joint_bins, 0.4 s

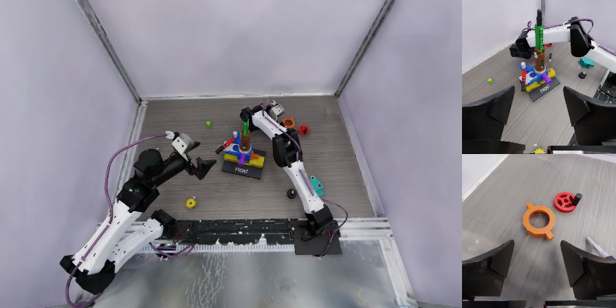R joints 27 158 140 -80 73 99, 513 -215 39, 39 -87 -30, -91 -41 0, 84. L joints -34 37 48 -18 15 2, 199 117 318, 65 -75 -13, -76 -65 0, 89. Camera -164 11 956, 49 2 -87, -1 -100 -3

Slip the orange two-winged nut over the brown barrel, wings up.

128 126 125 131 128 127 243 128 128 128 128 128 128 255
